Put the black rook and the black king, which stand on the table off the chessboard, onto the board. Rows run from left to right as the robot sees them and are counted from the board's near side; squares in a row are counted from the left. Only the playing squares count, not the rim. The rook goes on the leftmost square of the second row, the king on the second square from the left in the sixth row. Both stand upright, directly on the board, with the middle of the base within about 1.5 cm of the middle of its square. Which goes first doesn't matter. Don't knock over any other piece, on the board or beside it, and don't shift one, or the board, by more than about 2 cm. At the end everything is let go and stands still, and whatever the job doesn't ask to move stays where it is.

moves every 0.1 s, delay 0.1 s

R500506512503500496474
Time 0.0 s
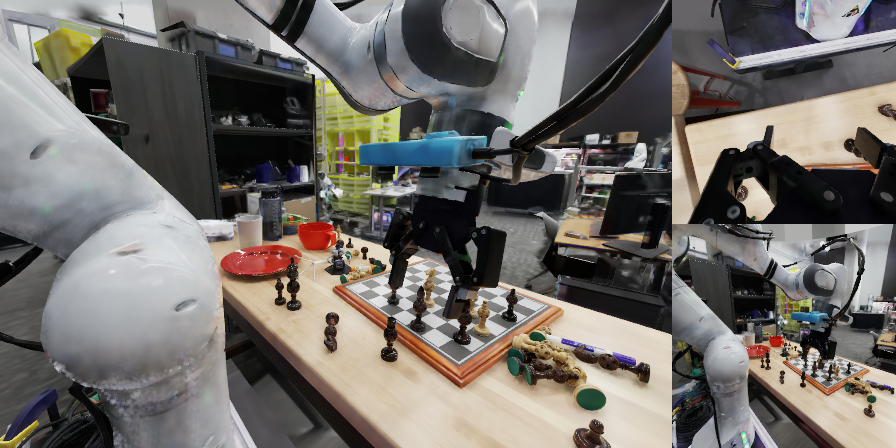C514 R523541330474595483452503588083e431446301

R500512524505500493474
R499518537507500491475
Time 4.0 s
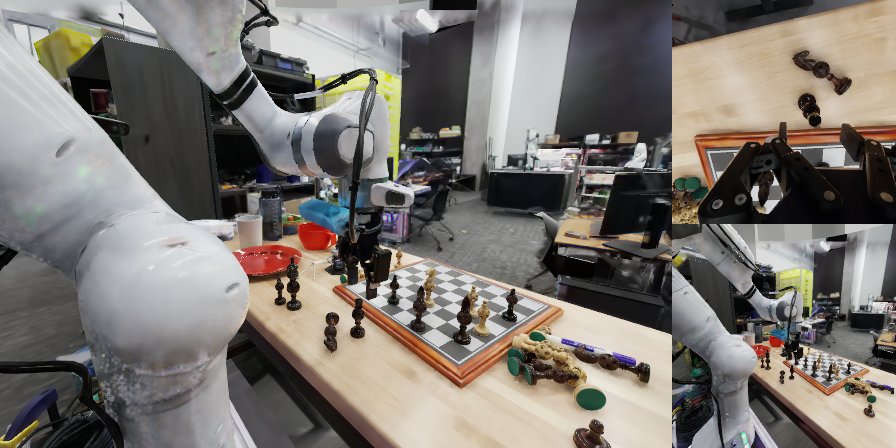C514 R510562379500600500452500588058e434445302

R499516502
R500515500
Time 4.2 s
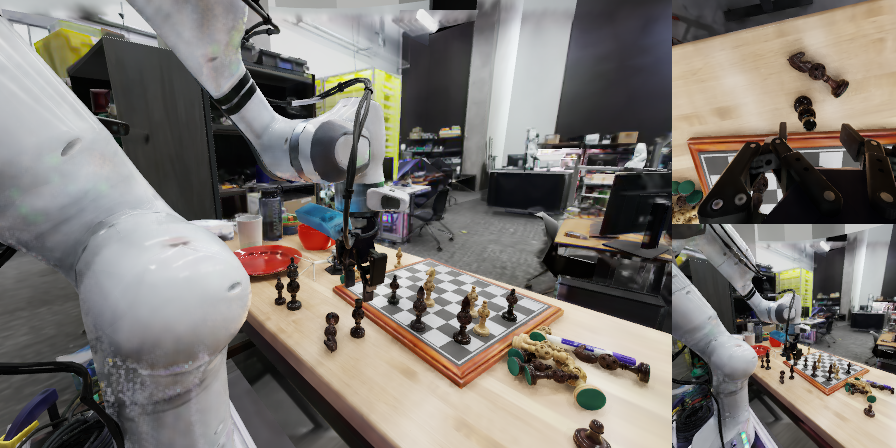C514 R510564380500600500452500588058e435445303

R500512500
R500511500
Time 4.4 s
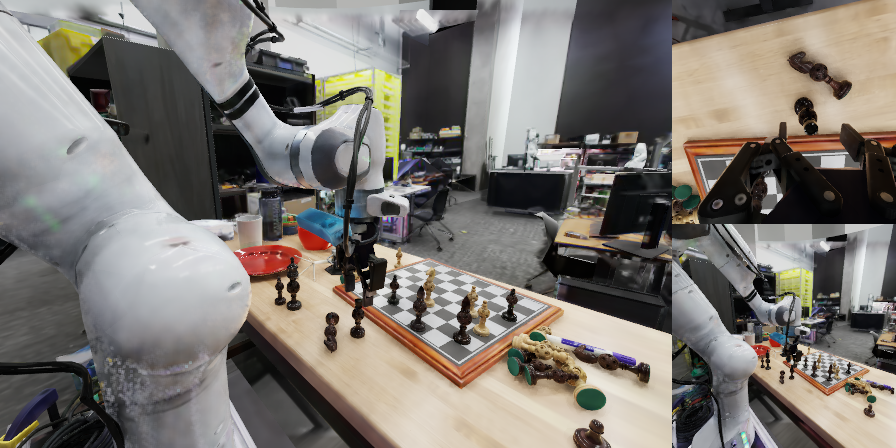C514 R510566380500600500452500588058e436444304

R500510500
R500510500
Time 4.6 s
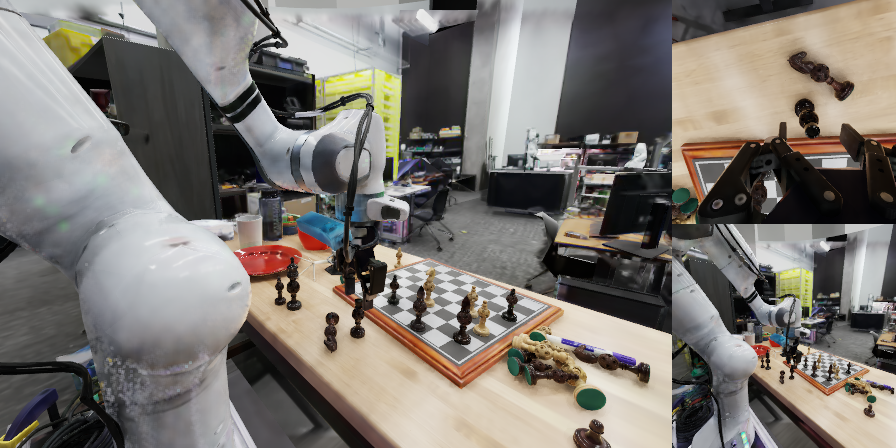C514 R510568380500600500452500588058e438444305

R500507500
R500504500
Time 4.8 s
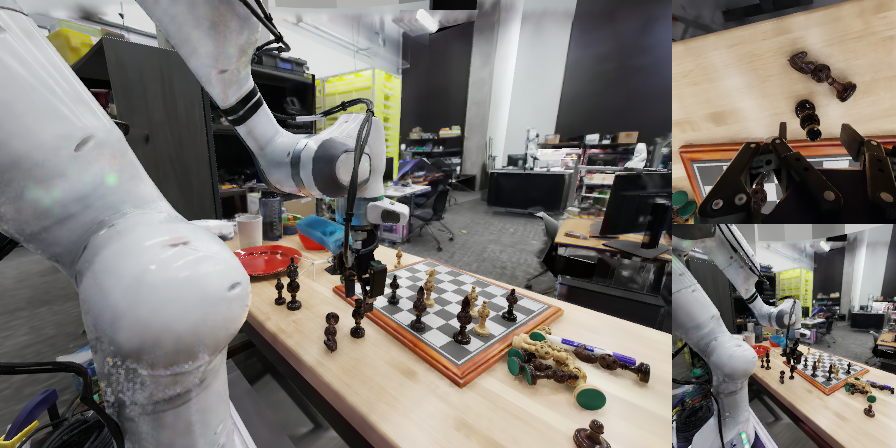C514 R510570380500600500452500588058e438443306

hold
hold
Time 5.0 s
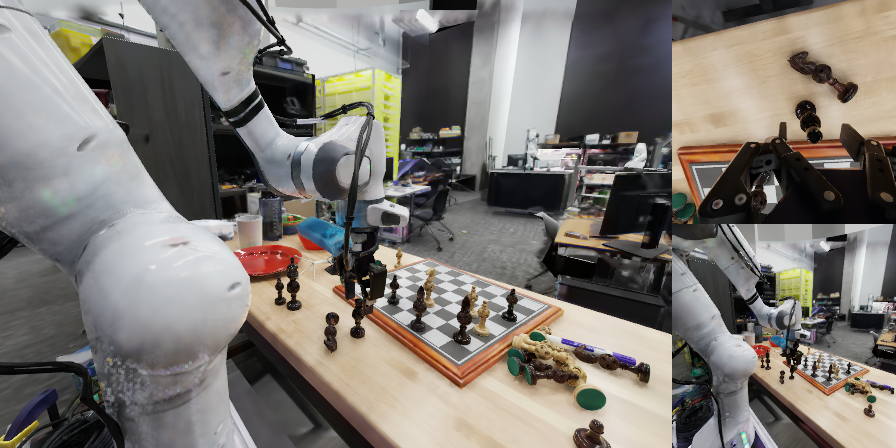C514 R510570380500600500452500588058e439443306

hold
hold
R500499500500500500460
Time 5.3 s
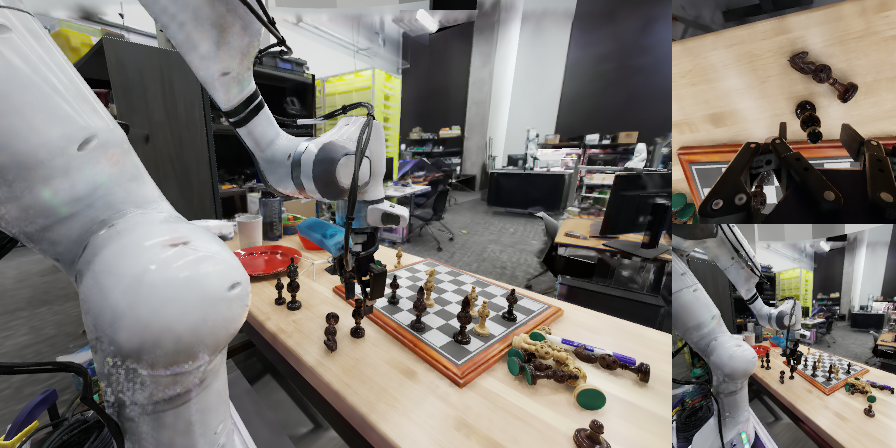C514 R510570380500600500452500588058e439443306

R500499500500500500460
R500499500500500500460
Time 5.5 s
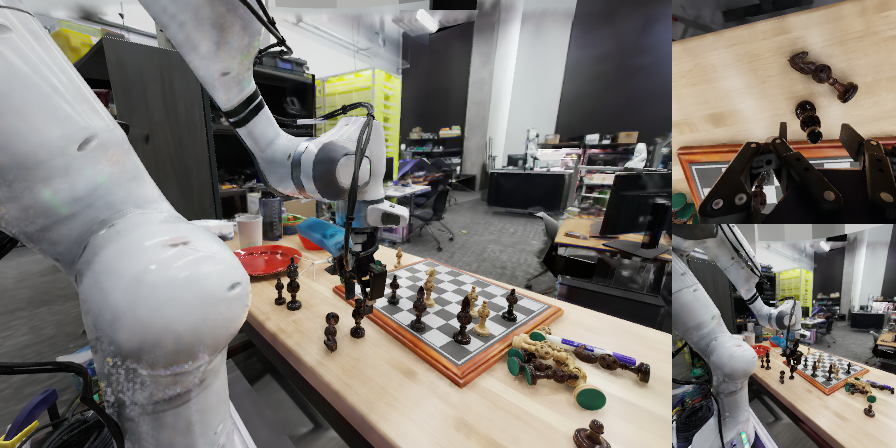C514 R510570380500600500452500588051e439443306

R500499500500500500460
R500499500500500500470
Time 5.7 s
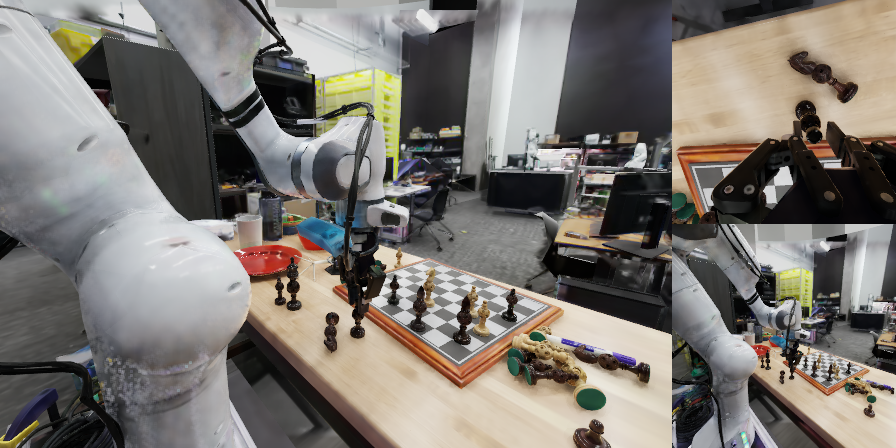C514 R510570380500600500452500588023e439443306

R500499500500500500483
R500494500500500500483
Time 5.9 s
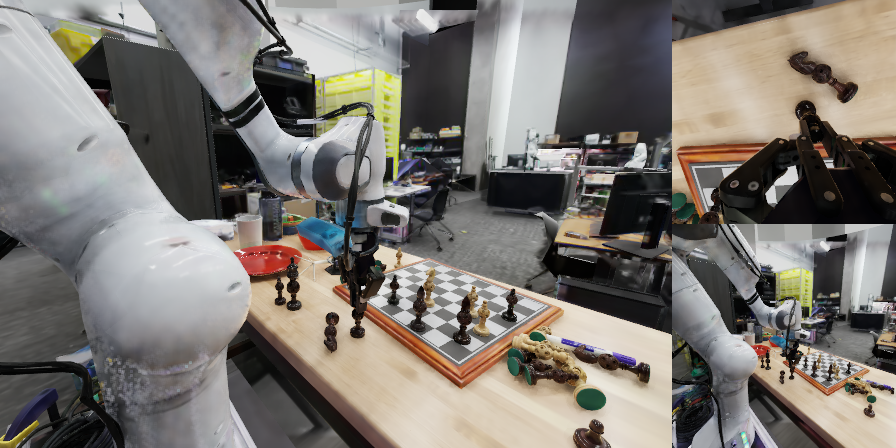C514 R510570380500600500452500588016e439443306

R500489500500500500483
R500481501
R500473502
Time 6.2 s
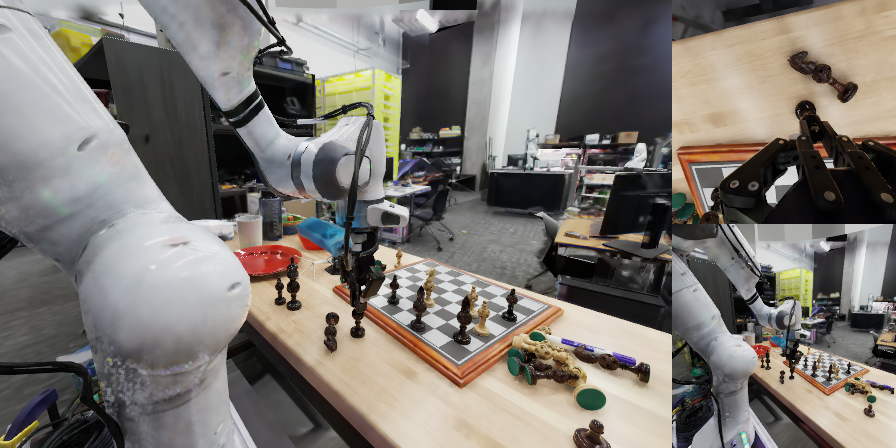C514 R510570380500600500452500588016e439443306

R502465511
R505460519
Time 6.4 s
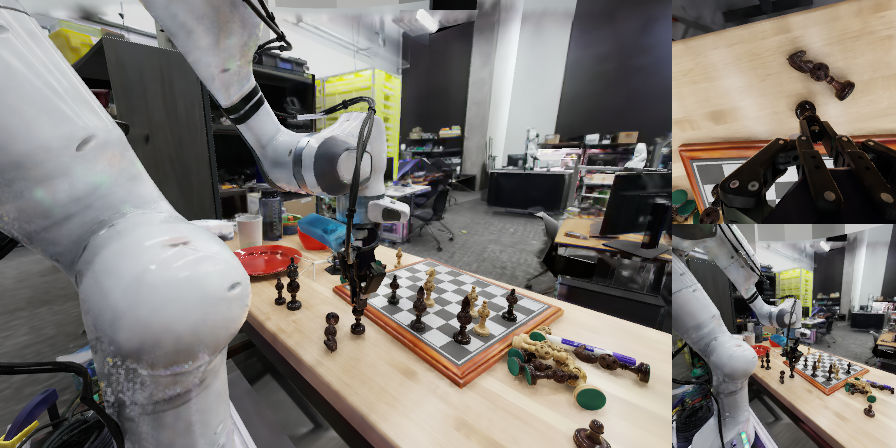C514 R510568381500600500452500588016e438443306

R507465530
R509472538
